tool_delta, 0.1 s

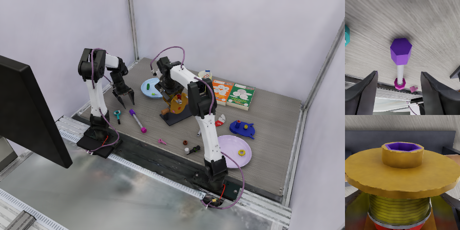R 6 863 1059, -2 87 49, 77 -30 57, 66. L -246 950 1089, 23 96 -16, 86 -12 50, 45. Camera 1006, 0 69 73, 100 0 0

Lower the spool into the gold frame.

R501501498499500500459 L500500500500500500499
